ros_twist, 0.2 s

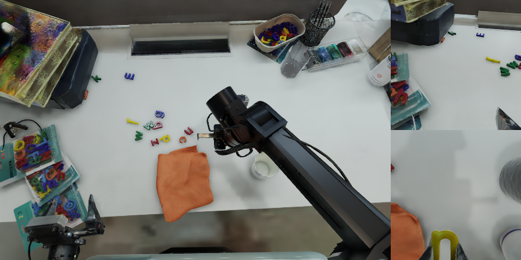R 378 -93 128, 27 0 -96, -4 -100 -1, 19. L 241 306 117, 98 3 -20, 3 -100 3, 88. Camera 158 11 755, 37 -3 -93, -6 -100 0

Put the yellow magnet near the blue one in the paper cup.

right_twist: {linear: {x: -0.040, y: -0.063, z: 0.017}, angular: {x: -0.01, y: 0.19, z: 0.01}}
right_gripper: {position: 0.014}
left_twist: {linear: {x: 0.000, y: 0.000, z: 0.000}, angular: {x: 0.00, y: 0.00, z: 0.00}}
left_gripper: {position: 0.088}
